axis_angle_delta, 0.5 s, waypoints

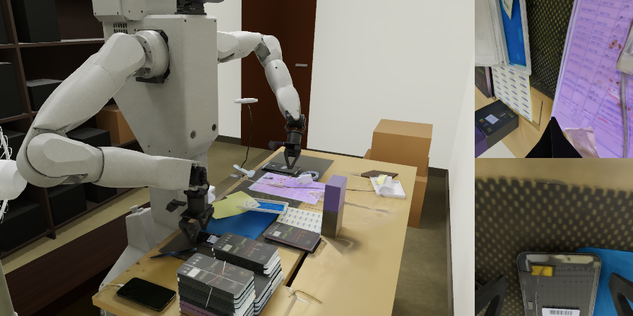R 244 -174 20, 1 0 -100, -22 97 0, 89. L 324 332 113, 19 -59 -79, -25 74 -62, 0. Camera 958 -983 679, -53 77 -34, 82 57 0

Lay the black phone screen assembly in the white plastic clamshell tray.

right position: 0.0 -0.1 -0.3; rotation: -0.63 0.43 0.64 0.4; gripper: 7.0
left position: 0.1 0.0 0.0; rotation: 0.28 0.43 0.86 0.6
